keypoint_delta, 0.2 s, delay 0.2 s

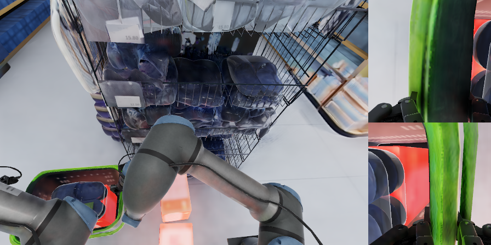R -284 998 288, -34 94 -7, 92 35 16, 27. L -732 979 209, 19 98 3, 96 -20 18, 51. Camera 1399, 5 77 63, 100 -7 0

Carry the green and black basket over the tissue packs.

R497464496510503503488495499 L498464496487502497511497502
